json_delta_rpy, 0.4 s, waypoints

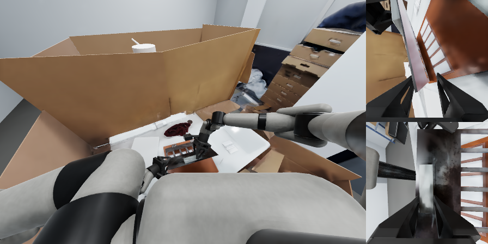R 322 -13 150, -62 32 -72, 79 25 -57, 30. L 307 148 108, 64 -56 -52, -53 16 -83, 46. Base. Camera 65 60 693, 69 1 -72, 0 -100 -1

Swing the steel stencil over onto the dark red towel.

{"right": {"position": {"x": 3.0, "y": 1.0, "z": 5.0}, "rotation": {"roll": 0.0, "pitch": 0.1, "yaw": -0.2}, "grip": 0.22}, "left": {"position": {"x": 4.7, "y": -8.1, "z": 3.4}, "rotation": {"roll": -4.0, "pitch": 1.3, "yaw": 0.9}, "grip": 0.52}}
